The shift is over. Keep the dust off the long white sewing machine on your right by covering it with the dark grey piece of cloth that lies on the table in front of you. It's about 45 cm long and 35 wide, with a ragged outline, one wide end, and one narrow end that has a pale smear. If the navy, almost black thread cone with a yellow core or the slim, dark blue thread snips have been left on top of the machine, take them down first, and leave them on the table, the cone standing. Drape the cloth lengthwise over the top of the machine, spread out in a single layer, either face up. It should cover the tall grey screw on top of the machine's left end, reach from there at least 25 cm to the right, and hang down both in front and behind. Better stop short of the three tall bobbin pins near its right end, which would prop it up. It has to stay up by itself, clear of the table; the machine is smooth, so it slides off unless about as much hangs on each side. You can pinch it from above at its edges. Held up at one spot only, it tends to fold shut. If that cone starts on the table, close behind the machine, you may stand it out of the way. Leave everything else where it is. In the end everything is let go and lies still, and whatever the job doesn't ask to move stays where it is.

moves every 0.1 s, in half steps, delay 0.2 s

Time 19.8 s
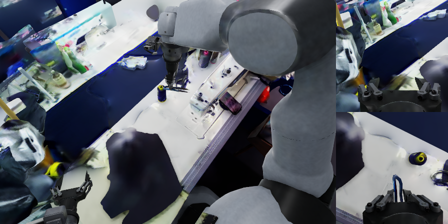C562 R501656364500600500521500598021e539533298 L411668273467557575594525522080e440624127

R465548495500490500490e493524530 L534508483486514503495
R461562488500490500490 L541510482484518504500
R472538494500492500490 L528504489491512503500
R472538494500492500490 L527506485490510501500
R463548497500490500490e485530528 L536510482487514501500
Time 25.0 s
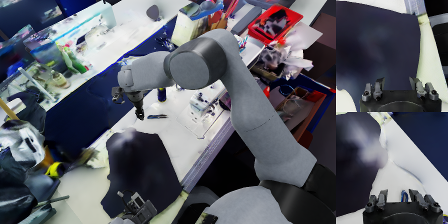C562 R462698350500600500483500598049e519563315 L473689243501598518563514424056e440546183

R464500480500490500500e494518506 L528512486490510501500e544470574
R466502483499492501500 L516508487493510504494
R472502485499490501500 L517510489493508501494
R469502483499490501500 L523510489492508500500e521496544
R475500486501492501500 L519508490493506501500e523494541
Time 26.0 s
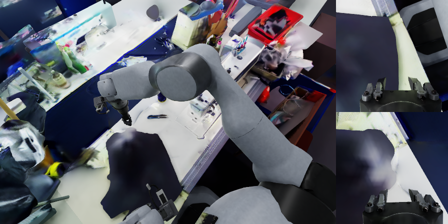C562 R447698342500600501465500594049e513569312 L485694237499600503550503413051e450541208

R486500491500496500500 L509504494
R493502493 L506502497
R497502497e503504506 L503502497
R499502496
R499502496
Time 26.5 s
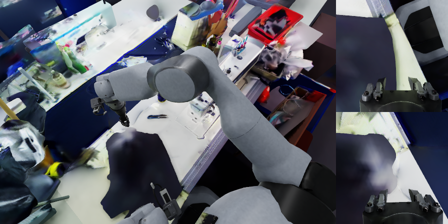C562 R445698341500600500463500593049e512570312 L486695236499600501548502412051e451542211

hold
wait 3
R499526499 L501524501
R499544496 L501544501499502499500
R502550493497498500500 L503548497
R497538494 L500540500e471546522
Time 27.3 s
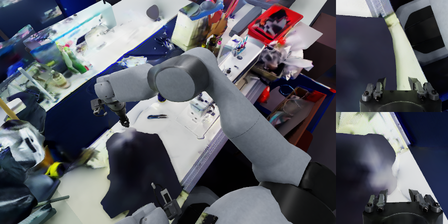C562 R444699341500600501463499593049e512571313 L487697236498600501547502412051e451543212

R496528501 L501532499e472542514
R497524500 L503526500
R497518500e504520513 L500520500
R499512499e505516514 L497514500
R497510500 L499512501
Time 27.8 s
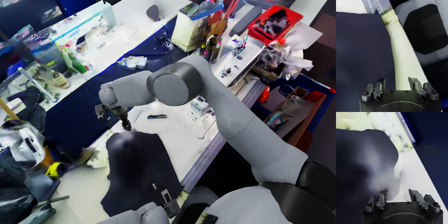C562 R445709340500600500463501593049e510578314 L487706236500600500547500412051e445553219

R497512503 L499514501
R500514503 L499516501e486522503
R500516503 L499516501e484522501
R501512501 L500512500
R501508501500500500460 L500510500500500500460
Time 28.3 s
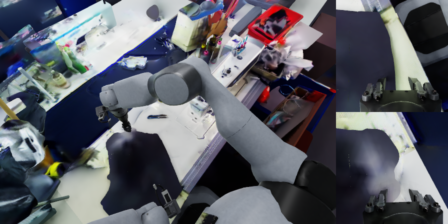C562 R444712340500600499463501593049e511581316 L487709236499600500547500411051e444557221

R503508500500500500460 L500510500500500500460
R504508501501500499460 L503506494499498499460e497510506
R504506501501500499478 L506504486496498496479
R503502503500500500491 L502498493497498497491
R503500503500500500491 L502496493499498499491
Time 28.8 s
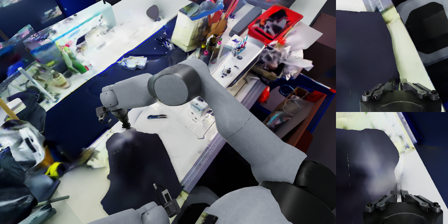C562 R444714339500600499463500593009e511582316 L487710237499600501546501411010e443558221

R503500503500500500491 L502498493499500499491e500508508
L502500493e500510508
L500500494e498510510
L500500494e498510510
L500500494e500510511
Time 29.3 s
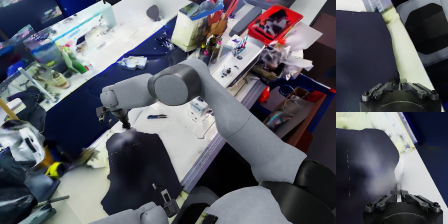C562 R444714339500600499462501593009e511582316 L487709237500600501546501411010e443558220

L500500494e500510511
L500500494e500510511
L501500496e500512511
L501500496e500512511
Le500512511
Le500512511
Le500512511
Le500512511
R501460510500502497491 L494456503
R503422520501502496491 L487412510501500499491
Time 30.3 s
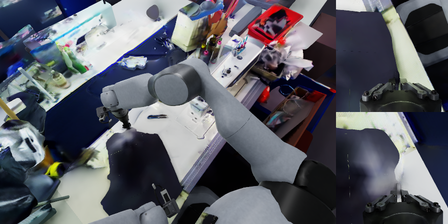C562 R444714339500600499462501593009e511582317 L487709237500600501547501412010e443557220

R498392535506506497491 L477392525508504500491
R504388538506508497491 L478394527509508497491
R511390540504510499491 L481396527507510499491
R515390544504510501491 L478398529507512499491e558430402
R522392548504512501491 L478400532508514500491e558444407
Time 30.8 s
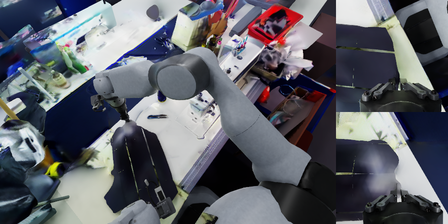C562 R447697343504600499466503594009e513572314 L484691238503600501545500410010e448540202

R523394550504514501491 L474400534507514502491
R530398551504514501491 L477402536508516500491
R535400553504516501491 L475406538508516500491
R543402553503518503491 L477410539507516502491
R550408554503520503491 L478412541507518502491
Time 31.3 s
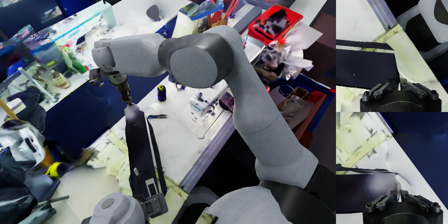C562 R455670353505600499478502597009e521557311 L479664245505600506532504405010e461528177

R557412553503522503491 L480416542510522502491e501504460
R564418552503522500491 L481418544510522502491e492510469
R570420549503522500491 L482422545508522500491
R571422548503522503491 L481422546508524500491
R576424543503524503491 L481426546507524502491
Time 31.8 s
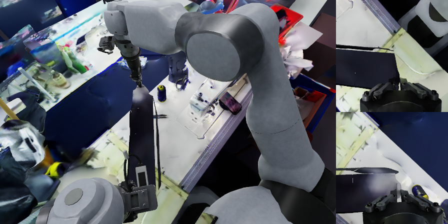C562 R468651363504600498494502600009e527547307 L475645252507599509518508402010e463528167

R580428542503526503491 L480428548508524503491
R548456526504516501491 L485456531507514502491e486508500
R514484512 L491484514504504501491e487508498
L496498501
R497498503 L494498503
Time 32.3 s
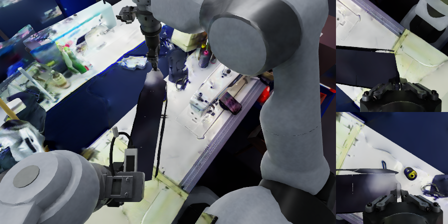C562 R485634373502600498513501599009e535538303 L472629262509599514500514401010e461529166

R497498503 L494498503
R497498503 L494498503
R497498503 L497498503
hold
hold
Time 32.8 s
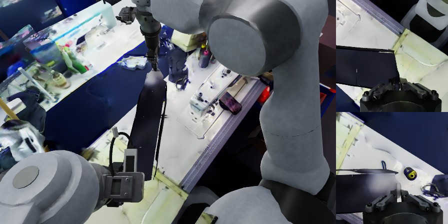C562 R485634373502600499513501599009e535538302 L471629262509599514499514401010e461529166

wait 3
R525488512500506500491 L501492516503508500491
R551476523501512501491 L502482531506514500491
R565468529501514501491 L504478538508516500491
R545478518501510501491 L502484525507510499491
R545482518501510501491 L504486527507510499491
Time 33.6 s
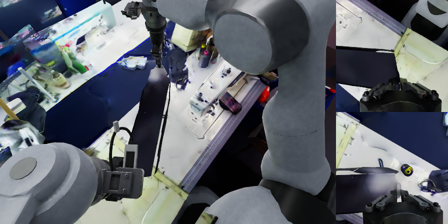C562 R491631376502600500518500598009e537536302 L471627266509598516493517402010e460529168

R556478523503514500491 L507484535507514499491
R569472528503516500491 L509480544509516497491
R548482518500510500491 L507486530507510499491
R548484518500510500491 L508488531507508499491
R558484522501512499491 L512486538507512499491
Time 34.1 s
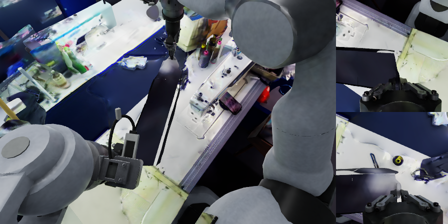C562 R503626381501600502527498596009e542533301 L473623273512597520483522404010e458530171

R570478526503514500491 L513484548507514499491e481510529
R551488518500510500491 L509488533506510500491e483510520
R549492516500510500491e506498497 L512492533506510497491
R561492522501512499491e504498499 L516490540507512496491
R573490526501514499491 L521492550509514497491
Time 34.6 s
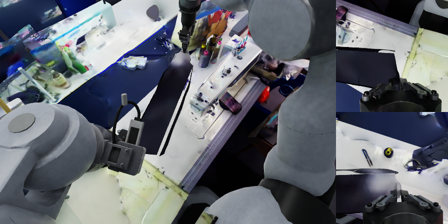C562 R517622386501600502537497593009e547532302 L475620282515596524473527408010e456531177

R548492518501508501491 L514494534506508500491
R548496518501508499491 L517496534504508499491
R561498522503510497491e504500504 L522496543506510497491
R573500526501512499491e508502509 L528496551507512496491
R551500518501508499491 L518496536506508497491e487512527
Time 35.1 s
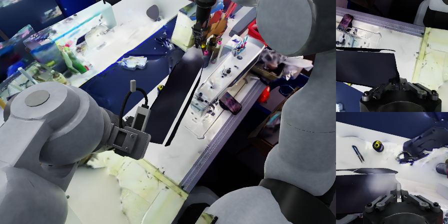C562 R530620392502600504545495589009e550531302 L480619291519594527465532412010e455532184

R548502518501508499491 L518498536506506497491e484516529
R558502525501510499491 L525498546504508496491
R572502531501512499491 L533498554506510497491
R548500520501506499491e496508513 L521498538506508497491
R545500520501506499491e490512513 L522498537506508497491e487518532
